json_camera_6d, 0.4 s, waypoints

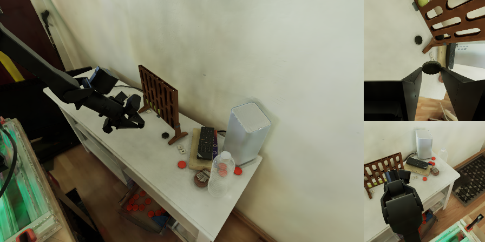R -158 11 645, 68 44 58, 73 -45 -51, 29. Camera 586, 0 -73 -69
{"arm": {"position": [-0.158, 0.011, 0.645], "rotation": [-0.036, -0.772, 0.634, 0.729, -0.454, -0.512], "gripper": 0.029}}

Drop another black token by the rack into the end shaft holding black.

{"arm": {"position": [-0.157, 0.011, 0.644], "rotation": [0.179, -0.876, 0.448, 0.704, -0.205, -0.680], "gripper": 0.025}}
